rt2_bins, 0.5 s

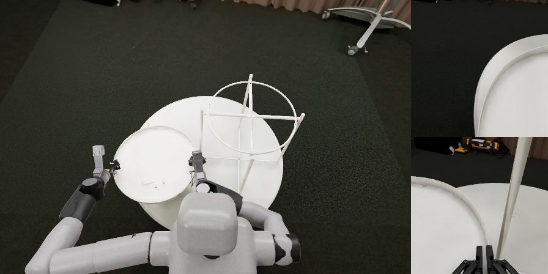R 482 77 237, 92 18 -34, 17 -98 -3, 4. L 441 492 227, 77 0 -63, 1 -100 1, 4. Camera -93 19 1376, 51 0 -86, 0 -100 0

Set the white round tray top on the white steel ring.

0 129 136 227 132 120 135 255 117 135 232 133 120 136 255
